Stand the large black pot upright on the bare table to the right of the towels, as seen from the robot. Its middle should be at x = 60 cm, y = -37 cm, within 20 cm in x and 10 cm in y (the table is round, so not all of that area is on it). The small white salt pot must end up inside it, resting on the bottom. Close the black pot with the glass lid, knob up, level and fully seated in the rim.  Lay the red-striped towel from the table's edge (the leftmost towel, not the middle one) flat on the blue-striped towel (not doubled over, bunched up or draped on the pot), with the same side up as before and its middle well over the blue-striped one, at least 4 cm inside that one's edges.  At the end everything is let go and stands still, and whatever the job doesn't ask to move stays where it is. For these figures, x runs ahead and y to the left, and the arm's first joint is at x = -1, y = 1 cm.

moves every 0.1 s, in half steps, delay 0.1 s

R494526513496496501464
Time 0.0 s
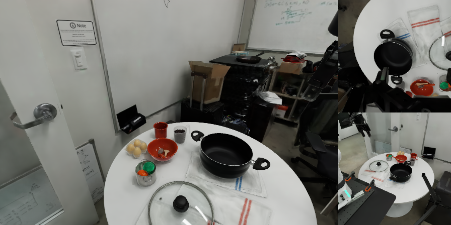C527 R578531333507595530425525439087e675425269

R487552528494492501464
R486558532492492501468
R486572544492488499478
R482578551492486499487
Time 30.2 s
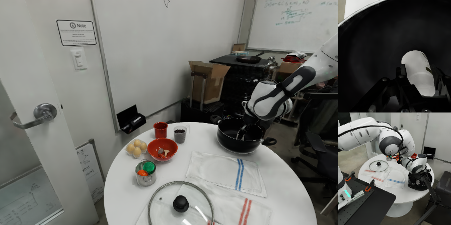C527 R604643446486599510433498426039e652501366

R473530528508500503490
R475530527508500503490
R475524527508500503490
R475518525508500503490
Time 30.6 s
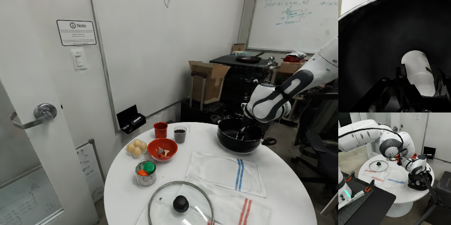C527 R603646446486599510433498426039e652504366

R475514525508498503490
R475510525508498503490
R477508525508498503490
R477508523508498503490
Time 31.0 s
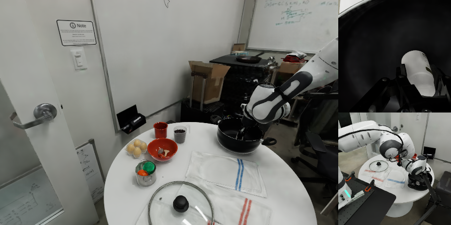C527 R603647447486598510433498426039e651505366

R479508521508498503490
R486506518506498501490
R493504511
R501504506
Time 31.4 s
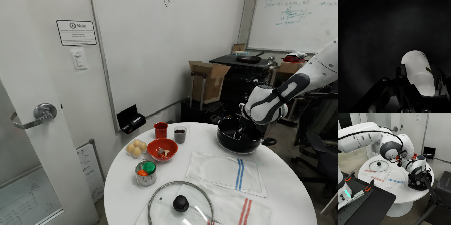C527 R600647449485598513433500426039e650508365

R504504501
R506504497
R506504497
R505504495
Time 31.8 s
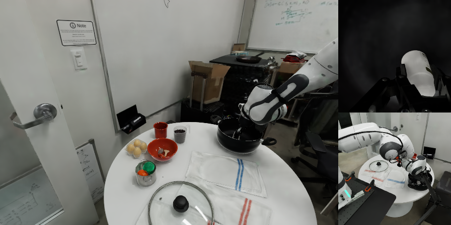C527 R599647450485598514433500426039e650508365

R505482495500500500533
R505460495500500500533
R505414495498500500533
R507370491498500498525
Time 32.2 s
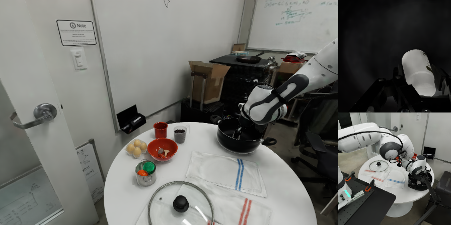C527 R599646451484598515433501426051e650507365

R499334474496500499516
R503358461494500497507
R498354438490502497500
R486388411487502496500
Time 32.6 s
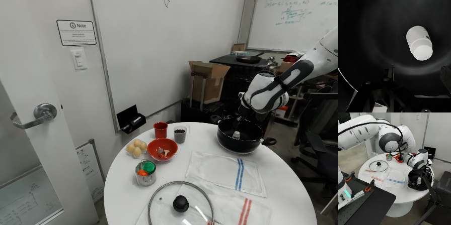C527 R597630455484597519434503425071e650496365

R474412392485502496500
R464430380485500494500
R474446394487500494500
R472458397489500493500
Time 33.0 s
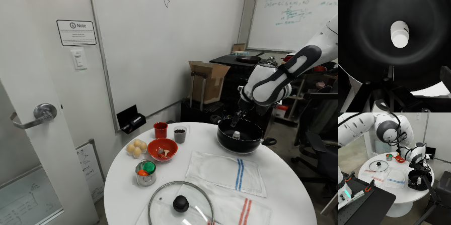C527 R591620447483597516435502424071e648484362

R473466399491502491500
R468470395491500491500
R476472410493502491500
R474470413495500491500
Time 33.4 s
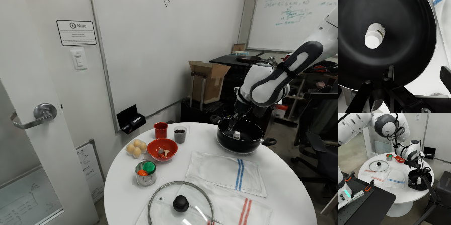C527 R582619435484598512436500423071e643479359

R476470412495500491500
R471470405495500491500
R481470418497500492500
R479470416497500492500
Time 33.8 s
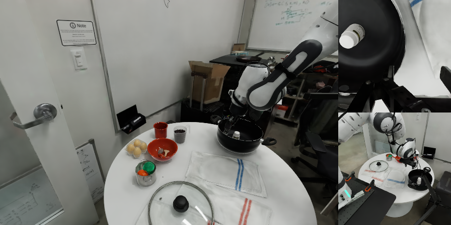C527 R574619426486599510438499422071e637477356

R477470414497500490500
R472470409497500490500
R482472422497500492500
R479472418497500490500
